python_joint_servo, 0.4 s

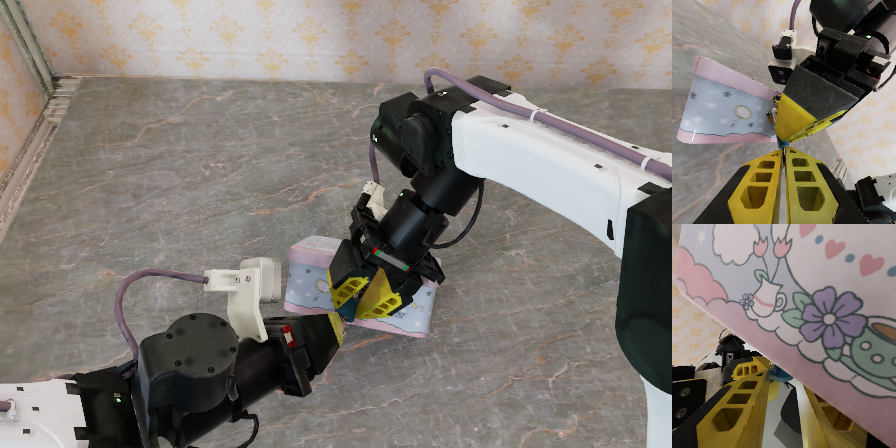R joints 35 114 95 -75 -43 29, 234 -2 140, -44 54 -72, -6 -82 -57, 23. L joints -58 70 17 36 -16 -51, 208 19 139, 69 -67 -28, -34 -64 69, 1. Camera -98 -19 697, 62 6 -78, 7 -100 -2
right.servo_j([0.609, 1.991, 1.658, -1.307, -0.755, 0.500])
right.gripper.move(0.023)
left.servo_j([-1.019, 1.225, 0.302, 0.629, -0.287, -0.894])
left.gripper.move(0.001)

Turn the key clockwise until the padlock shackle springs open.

right.servo_j([0.600, 1.995, 1.654, -1.313, -0.753, 0.484])
right.gripper.move(0.000)
left.servo_j([-1.073, 1.249, 0.303, 0.652, -0.413, -1.093])
left.gripper.move(0.000)
